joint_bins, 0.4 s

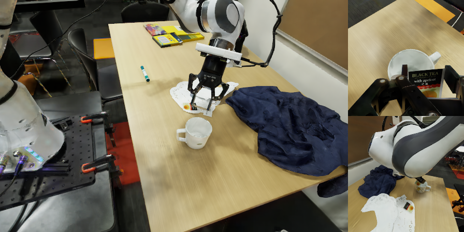R joints 1 37 6 -94 -31 91 -27, 531 -70 156, -49 -53 -69, -72 70 -2, 55. Camera 264 -463 581, 28 63 -72, 94 -34 6

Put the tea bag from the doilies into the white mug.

133 141 120 133 112 110 123 45
